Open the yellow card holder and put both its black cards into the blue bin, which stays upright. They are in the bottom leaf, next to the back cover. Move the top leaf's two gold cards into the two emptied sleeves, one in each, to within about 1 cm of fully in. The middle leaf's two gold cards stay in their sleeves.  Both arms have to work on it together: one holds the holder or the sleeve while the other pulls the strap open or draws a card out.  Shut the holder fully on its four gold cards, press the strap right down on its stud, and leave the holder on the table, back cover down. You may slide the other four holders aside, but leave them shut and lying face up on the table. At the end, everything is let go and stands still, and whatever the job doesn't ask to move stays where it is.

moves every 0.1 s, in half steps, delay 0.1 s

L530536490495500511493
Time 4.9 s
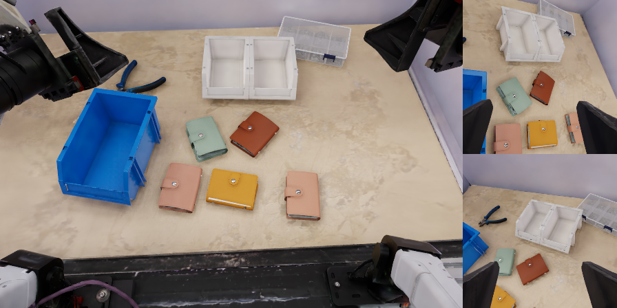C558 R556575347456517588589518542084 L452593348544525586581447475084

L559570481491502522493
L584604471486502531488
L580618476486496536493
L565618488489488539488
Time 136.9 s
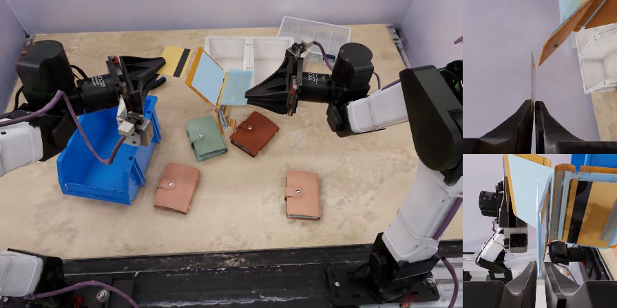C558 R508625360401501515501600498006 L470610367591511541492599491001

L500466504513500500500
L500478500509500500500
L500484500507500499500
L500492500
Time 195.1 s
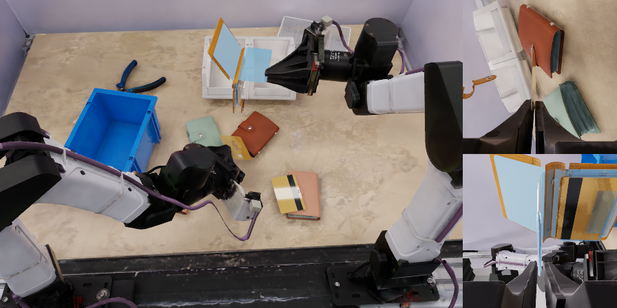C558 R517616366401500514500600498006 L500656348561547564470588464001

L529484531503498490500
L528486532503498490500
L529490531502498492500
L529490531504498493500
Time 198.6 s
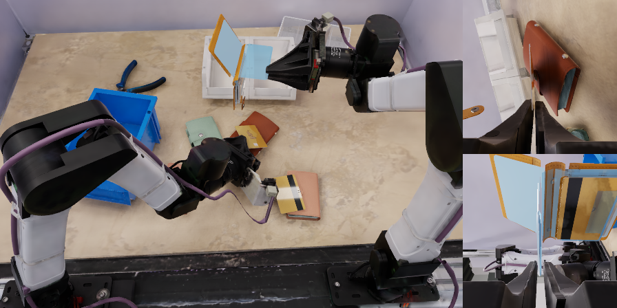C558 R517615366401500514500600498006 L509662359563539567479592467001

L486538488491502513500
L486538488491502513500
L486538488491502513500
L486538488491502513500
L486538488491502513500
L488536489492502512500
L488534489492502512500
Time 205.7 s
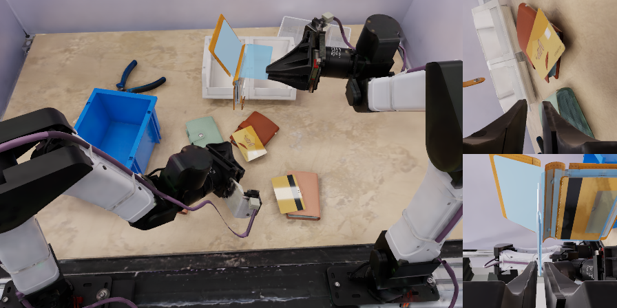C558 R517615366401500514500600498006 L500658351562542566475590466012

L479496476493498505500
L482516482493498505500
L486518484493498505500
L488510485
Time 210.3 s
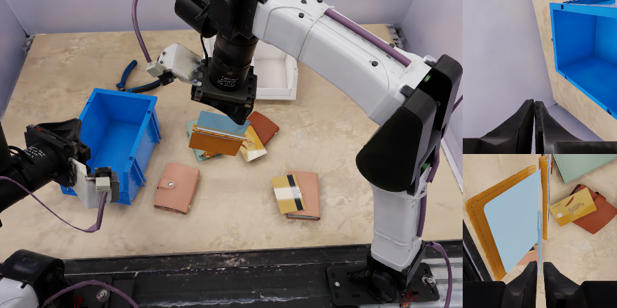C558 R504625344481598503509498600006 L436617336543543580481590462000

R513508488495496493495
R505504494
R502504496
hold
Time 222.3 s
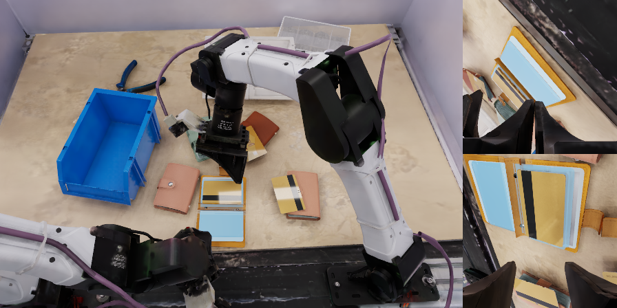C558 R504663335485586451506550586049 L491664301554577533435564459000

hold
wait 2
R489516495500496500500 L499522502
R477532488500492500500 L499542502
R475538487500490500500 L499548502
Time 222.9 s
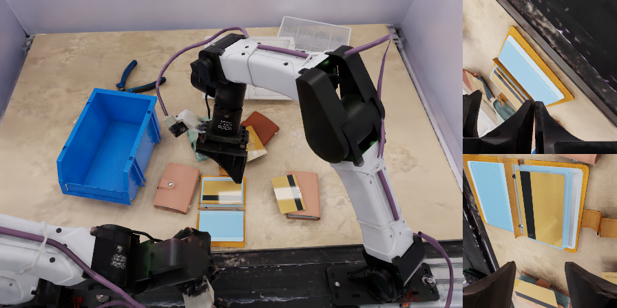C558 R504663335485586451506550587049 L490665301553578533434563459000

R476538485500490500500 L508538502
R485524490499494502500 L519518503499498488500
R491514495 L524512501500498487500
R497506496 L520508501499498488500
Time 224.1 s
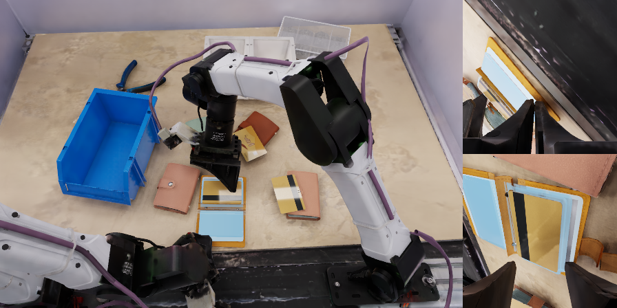C558 R501670333488586451503550586049 L490672302555576535435565460000

L495508497
L495508497
L495508497
L495508497
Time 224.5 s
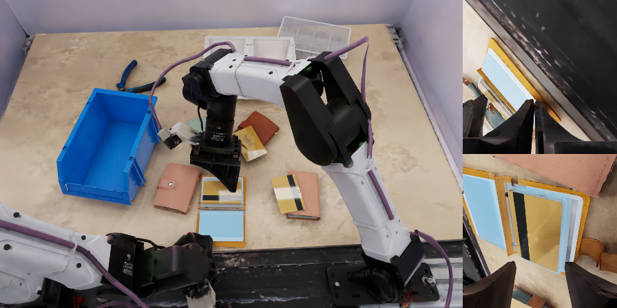C558 R501670333488586451503550586049 L491672302555576535436565460000

L495508497
L495508497
L493508496
L493508496
R499498493 L493508496
R499498488 L493508496
R498498486 L493508496
R497494483 L493508496
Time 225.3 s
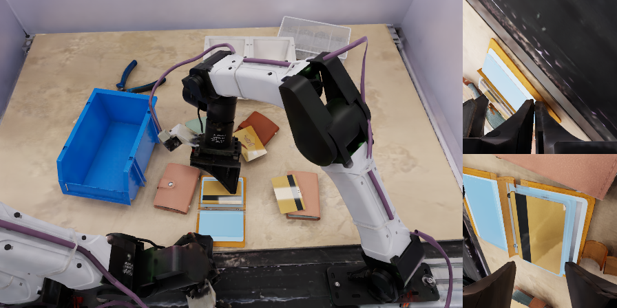C558 R501670333488586450502551586050 L491672302555576535436565460000

R497494483 L493508496
R498494479 L493508496
R497494471 L493508496
R498494472 L493508496
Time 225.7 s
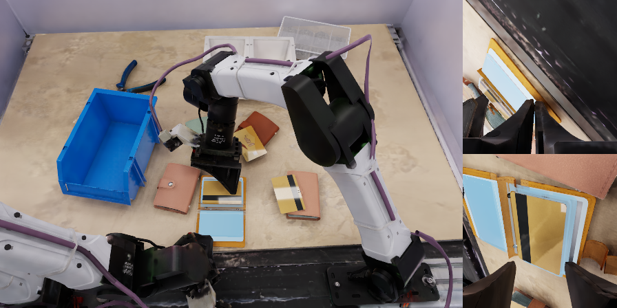C558 R501670332486586451502550587050 L491672302555576535436566460000

R498494474 L493508496
R498494474 L493508496
R498494474495502497500 L493508496
R498492474495502497500 L493508496
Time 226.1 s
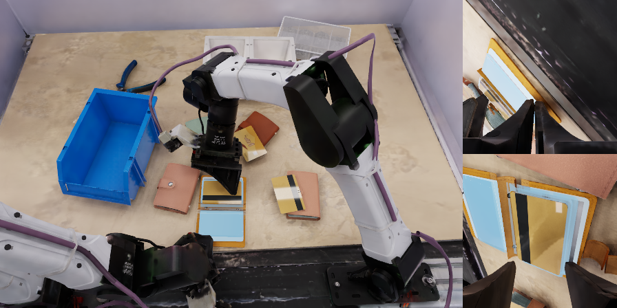C558 R501670332486587452501548588050 L491672302555576535436566460000

R498492474495502497500 L493508496
R498492474496502495500 L493508496
R498492474496502495500 L493508496
R498492474496502495500 L493508496
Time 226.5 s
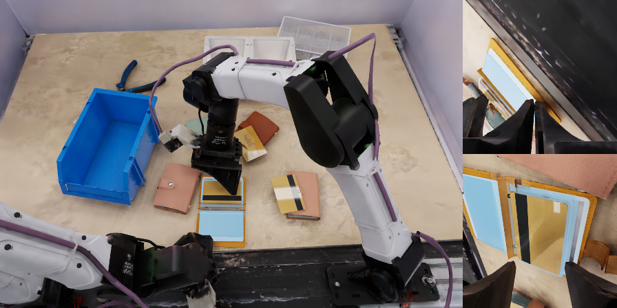C558 R501670332486587453501548588050 L491672302555576535436566460000

R498494479495502497500 L493508496
R499492479495504497500 L493508496
R498492481495504497500 L493508496
R498486481495504497500 L493508496
R498478481493504496500 L493508496
R498468481487502498500 L493508496
R498458479481502497500 L493508496
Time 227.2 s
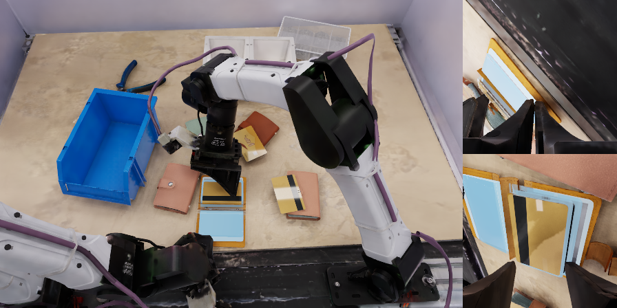C558 R501670332487587453500548588050 L491672302555576535436566460000

R498448477471502496494 L493508496
R498448472462502496494 L493508496
R501454467464502495491 L493508496
R504454457468504497495 L493508496
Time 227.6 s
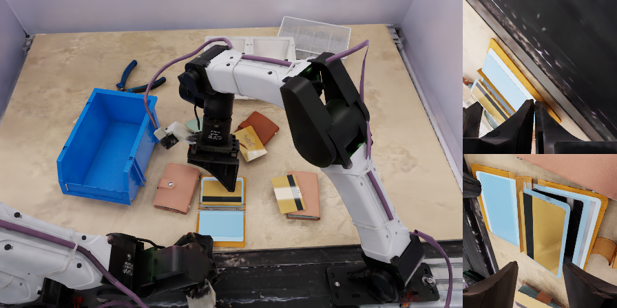C558 R500666331488584448500553585045 L491672302555576535436566460000

R506458458474504498500 L493506496
R506462458477504497500 L493508496
R505464460478506495500 L493508496
R505464460478506495500 L493508496
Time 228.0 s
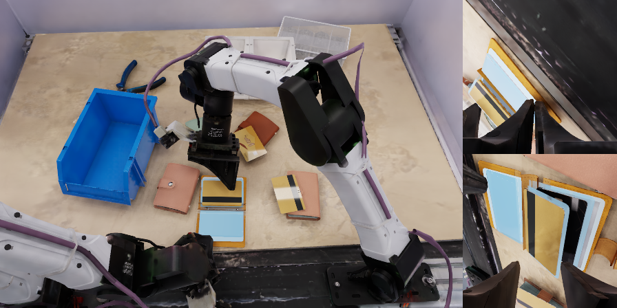C558 R500665331489582444498556583041 L491672302555576535436566460000

R505464460478508495500 L493506496
R505464460478508495500 L493508496
R503464459478508495500 L493508496
R502464461478508495500 L493508496
R503462463477508497500 L493508496
R504460466476510499500 L493508496
R503460468475512501500 L493508496
R504460471474512502500 L493508496
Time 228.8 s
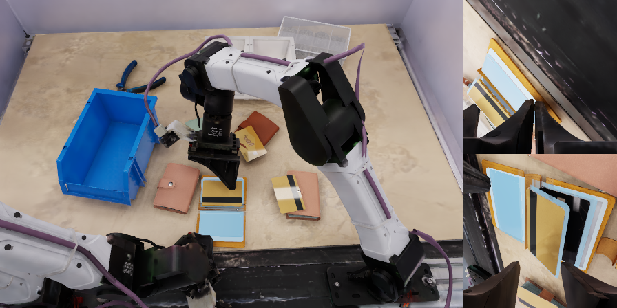C558 R500664331488581443499558582041 L491672302555576535436566460000

R502460470476512503500 L493508496
R503460468476512503500 L493508496
R502462470479510501500 L493506496
R504464471482508500500 L493508496
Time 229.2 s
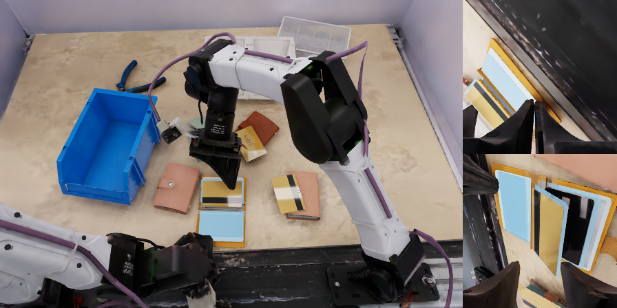C558 R500663330484578440500561579041 L491672302556576535436566460000

R504466471483506498500 L493506496
R504468471485506499500 L493508496
R503468472485506499500 L493508496
R503468472485506499500 L493508496
R503468472485506499500 L492508498
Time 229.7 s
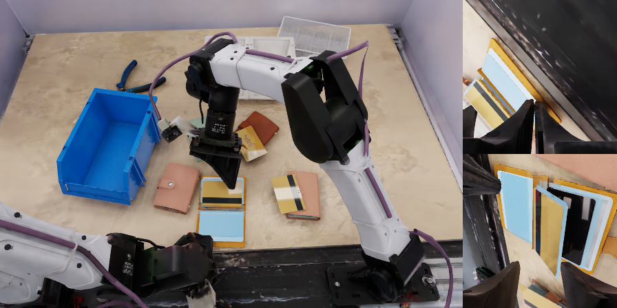C558 R500663330483577439500562579041 L491672302556576535436566460000

R503470472486506497500 L493508496
R503470472486504497500 L493506496
R505470473487504498500 L493506496
R504470475487504498500 L493508496
R504470475487504498500 L493508496
R503470477487504498500 L493508496
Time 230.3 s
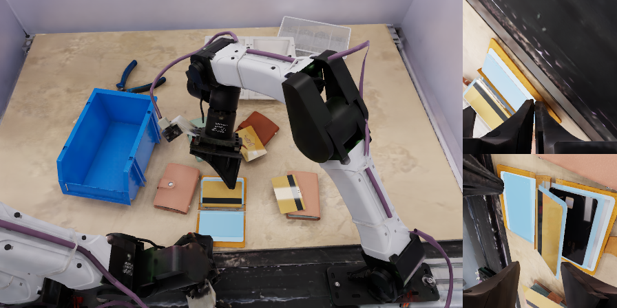C558 R500662330482577438500563578041 L491672302556576535436566460000

R505470478488504496500 L493506496
R505470478488504496500 L493506496
R505472478488504496500 L493508496
R504472479488502496500 L492508498
R505472478488502496500 L493508496
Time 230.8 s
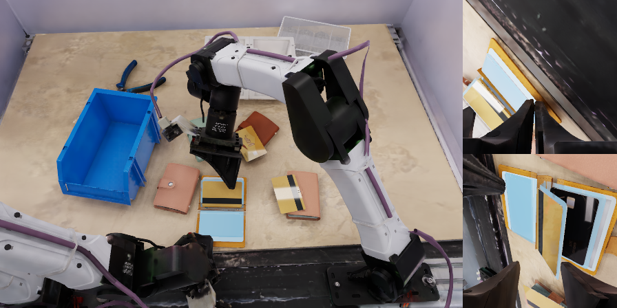C558 R500662330482576438500563577041 L491672302556576535436566460000

R504472479488502496500 L493508496
R503476481490502497500 L493508496
R503476481490502497500 L492508498
R504478484493502496500 L493508496
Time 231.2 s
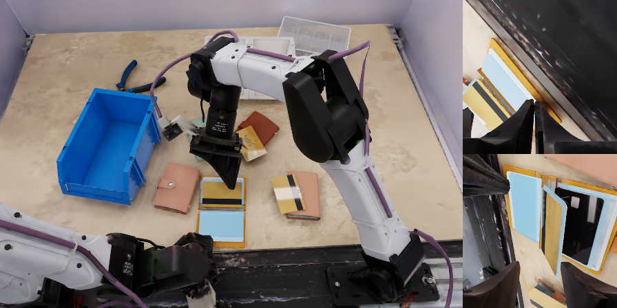C558 R500661329482575437501564576041 L491672302556576535436566460000

R504480484493502496500 L493508496
R503476481493502496500 L493508496
R503472477493502496500 L493508496
R503470472495502497500 L493508496
R505468469 L493508496
R504470466500500496500 L493508496
R503474468503500495500 L493508496
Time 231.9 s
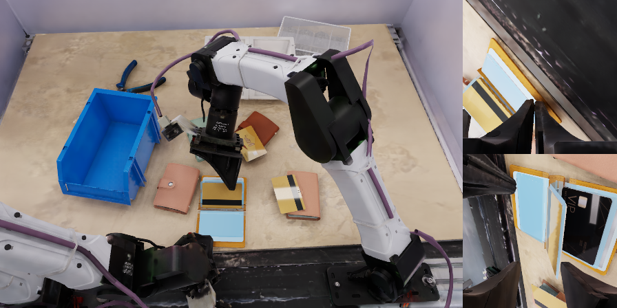C558 R500659327481574436500566576041 L491672302556576535436566460000

R503480477504500493500 L493506496
R502488487505502496500 L492508498
R503494499505502496500 L493508496
R502494505506504496500 L493506496
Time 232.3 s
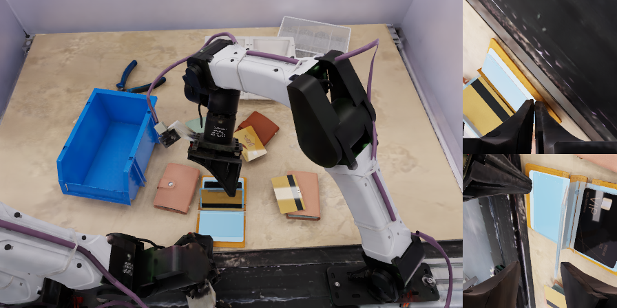C558 R500657323483574434500567575041 L491672302556576535436566460000

R499492511507504499500 L493508496
R499492511507502499500 L493508496
R499492511509502500500 L493506496
R499492511508500502500 L493506496
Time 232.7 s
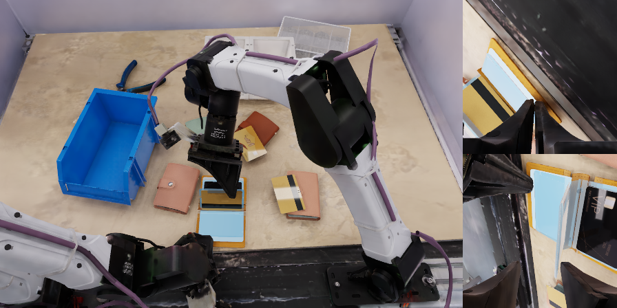C558 R500657322484573434502567574041 L491672302556576535436566460000

R499492511508500502500 L492508498
R502494510508500502500 L493506496
R500496509 L493506496
R501500507 L493506496
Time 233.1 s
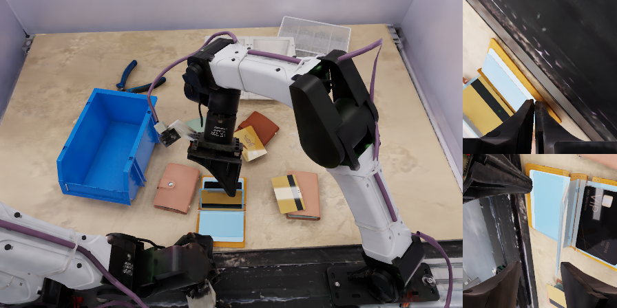C558 R500656323483575436502565576041 L491672302556576535436566460000

R503502504 L493508496
R501502503 L493506496
L492506498
L493508496
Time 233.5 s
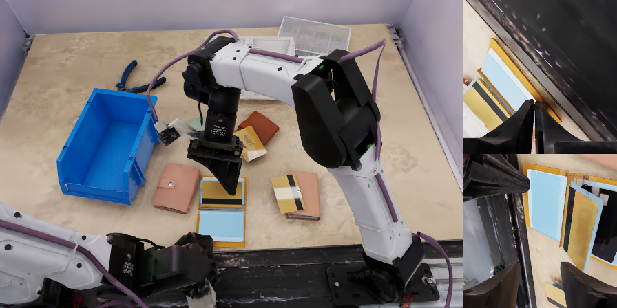C558 R500656324483576437502564577041 L491672302556576535436566460000

L493506496
L492506498
L492508498
L493508496
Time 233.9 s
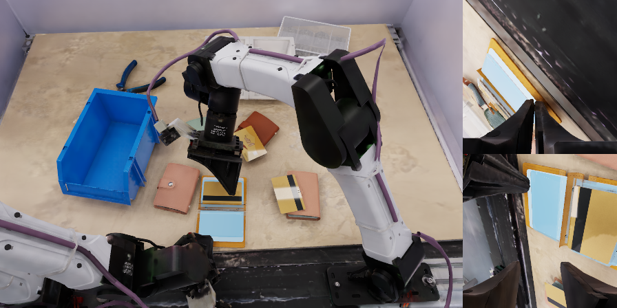C558 R500656324483576437502564577041 L491672302556576535436566460000

L493506496
L492506498
L492506498
L492506498
